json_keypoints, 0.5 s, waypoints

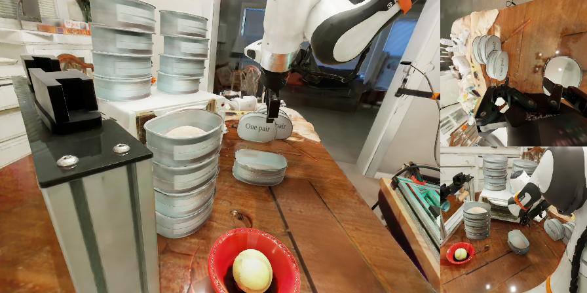R 529 -125 182, 3 -47 -88, -34 83 -45, 88. Camera 443 549 363, 29 -85 -44, -92 -37 10
{"arm": {"points": [524.6, -68.6, 288.1, 546.7, -169.4, 206.4, 510.3, -79.7, 157.7]}}

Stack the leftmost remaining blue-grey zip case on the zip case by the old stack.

{"arm": {"points": [589.8, -302.7, 275.6, 608.1, -353.5, 155.5, 571.3, -251.6, 155.7]}}
